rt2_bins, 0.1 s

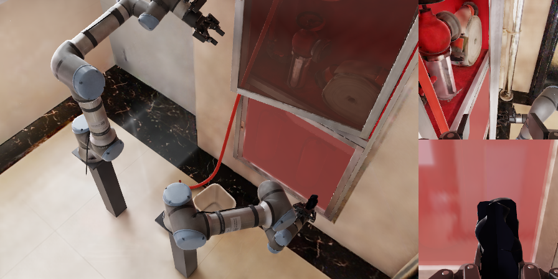R 606 -667 320, 96 0 -28, 0 -100 0, 36. L 529 -74 1182, 20 -86 -47, -97 -23 0, 66. Camera -538 -906 2253, 47 39 -79, 64 -77 0

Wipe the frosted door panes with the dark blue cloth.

0 127 128 128 128 128 128 255 128 128 128 128 128 128 63
